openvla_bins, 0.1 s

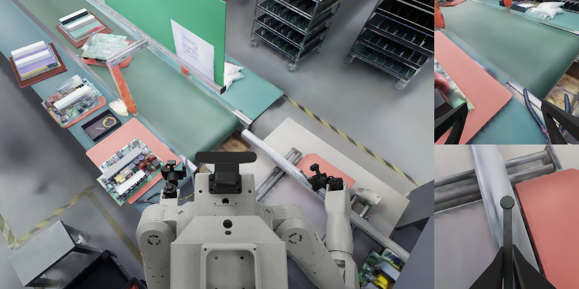R 529 202 1417, -29 -1 96, 87 -41 26, 11. L -239 115 1412, -3 -60 80, 100 -3 2, 89. Camera 1458, 2 -50 -86

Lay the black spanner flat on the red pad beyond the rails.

133 122 130 128 127 126 0 128 128 128 128 128 128 252
